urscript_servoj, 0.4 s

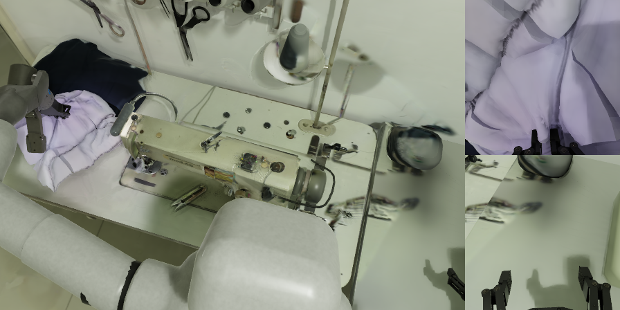R joints -53 23 58 -118 24 23 58, 262 -442 179, 78 28 -56, 35 -94 2, 72. L joints 72 102 -46 -60 86 -55 8, 397 658 111, 21 14 -97, -25 96 9, 10. Camera -35 22 1131, 40 12 -91, 28 -96 0
servoj([-0.9250, 0.4017, 1.0047, -2.0527, 0.4124, 0.4003, 1.0086]) # right
rq_move(0) # right
servoj([1.2573, 1.7844, -0.7985, -1.0464, 1.5050, -0.9544, 0.1330]) # left
rq_move(221) # left

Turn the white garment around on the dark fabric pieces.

servoj([1.2505, 1.7835, -0.7975, -1.0496, 1.5053, -0.9455, 0.1300]) # left
rq_move(255) # left
